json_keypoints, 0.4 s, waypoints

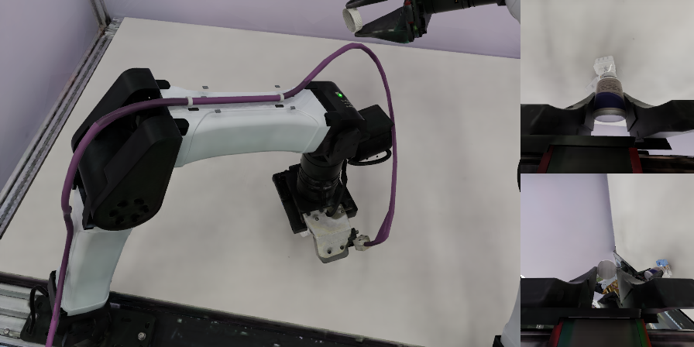R 448 -44 301, 20 88 -43, -17 -40 -90, 39. L 258 5 70, -1 2 -100, -47 88 2, 50. Camera -112 8 699, 54 10 -84, 17 -99 -1
{"right": {"points": [424.9, -149.8, 352.1, 453.2, -32.1, 327.4, 443.5, -55.4, 274.6]}, "left": {"points": [259.0, 2.8, 190.1, 241.1, 35.7, 70.8, 273.9, -26.1, 69.4]}}

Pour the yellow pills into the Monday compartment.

{"right": {"points": [424.9, -149.7, 351.8, 450.0, -39.7, 309.8, 446.7, -47.7, 291.8]}, "left": {"points": [250.4, 13.7, 199.6, 260.1, 12.0, 79.3, 270.3, -12.7, 83.5]}}
